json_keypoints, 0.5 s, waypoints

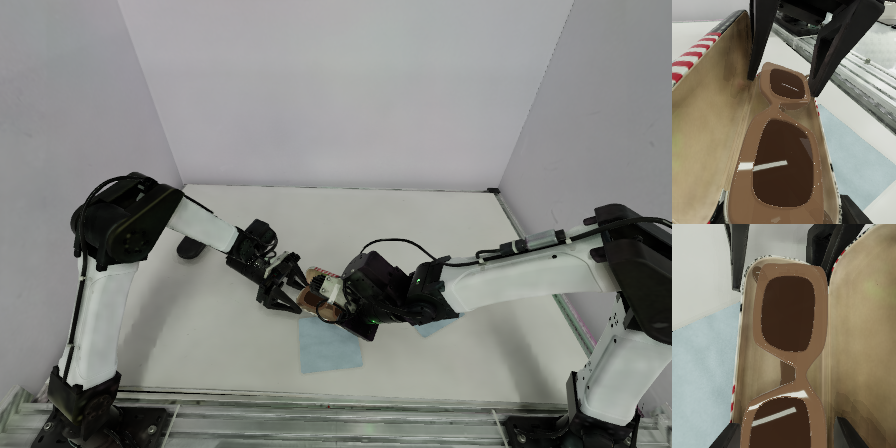R 208 -15 84, 44 45 -78, 88 -37 29, 48. L 255 79 58, -42 -86 -28, -91 42 6, 54. Camera -182 4 656, 76 1 -65, 2 -100 1
{"right": {"points": [154.5, -68.6, 176.8, 177.8, -2.0, 73.9, 237.9, -27.4, 93.7]}, "left": {"points": [305.3, 182.6, 92.2, 221.5, 94.5, 60.5, 289.0, 63.5, 55.8]}}

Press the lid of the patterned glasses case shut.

{"right": {"points": [154.8, -69.0, 178.3, 175.9, -1.9, 74.5, 239.5, -28.6, 95.2]}, "left": {"points": [306.3, 184.1, 93.6, 227.5, 93.7, 61.7, 284.7, 67.4, 57.5]}}
